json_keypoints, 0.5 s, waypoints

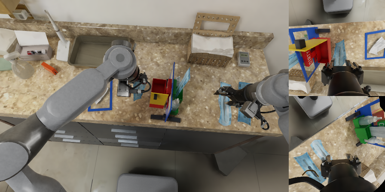R 536 -292 100, 33 20 -92, 46 82 34, 65. L 569 78 135, 32 -13 -94, 5 99 -12, 44. Camera 176 24 821, 43 3 -90, 8 -100 0
{"right": {"points": [496.7, -315.8, 210.8, 517.0, -327.2, 85.7, 555.8, -257.5, 114.3]}, "left": {"points": [530.1, 93.4, 247.8, 570.4, 109.3, 131.4, 567.3, 46.3, 139.1]}}

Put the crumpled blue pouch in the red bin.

{"right": {"points": [478.4, -328.4, 186.5, 517.4, -362.0, 69.9, 542.0, -281.6, 86.5]}, "left": {"points": [534.3, 44.2, 247.4, 572.8, 27.1, 134.6, 571.8, 7.6, 139.0]}}
